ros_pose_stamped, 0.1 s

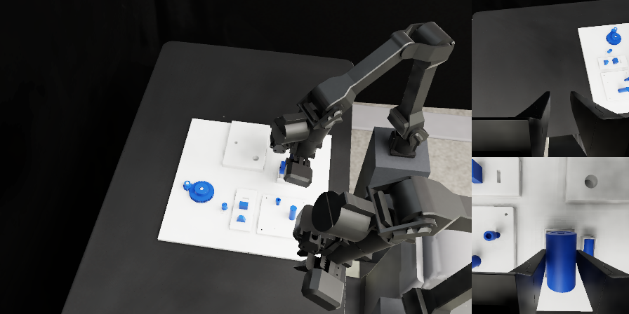R 289 -104 57, 27 -1 -96, -4 -100 0, 28. L 265 270 294, 56 -7 -83, -14 -99 -1, 22. Camera 321 694 1096, 8 -61 -79, -99 -13 0
right_pose: {position: {x: 0.2890, y: -0.1035, z: 0.0569}, orientation: {x: 0.991, y: -0.019, z: 0.134, w: 0.004}}
right_gripper: {position: 0.0284}
left_pose: {position: {x: 0.2646, y: 0.2699, z: 0.2937}, orientation: {x: 0.953, y: -0.068, z: 0.295, w: 0.016}}
left_gripper: {position: 0.0217}

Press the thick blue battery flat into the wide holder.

right_pose: {position: {x: 0.2883, y: -0.1039, z: 0.0584}, orientation: {x: 0.992, y: -0.013, z: 0.121, w: 0.003}}
right_gripper: {position: 0.0213}
left_pose: {position: {x: 0.2648, y: 0.2698, z: 0.2937}, orientation: {x: 0.953, y: -0.069, z: 0.296, w: 0.015}}
left_gripper: {position: 0.0212}
